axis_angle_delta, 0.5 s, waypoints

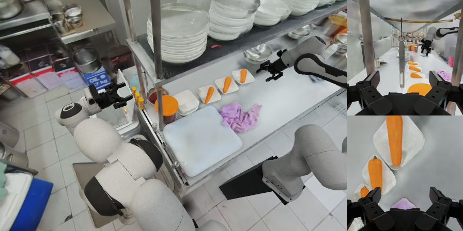R 493 -621 171, 32 31 -89, -73 -52 -45, 85. L 716 214 307, 0 -100 0, -100 0 -1, 85. Camera 149 305 946, 43 -28 -86, -52 -85 2

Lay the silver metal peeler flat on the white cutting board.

right position: 0.1 0.1 0.0; rotation: 0.90 -0.23 0.37 0.5
left position: 0.2 -0.1 -0.2; rotation: -0.75 0.65 -0.10 0.6
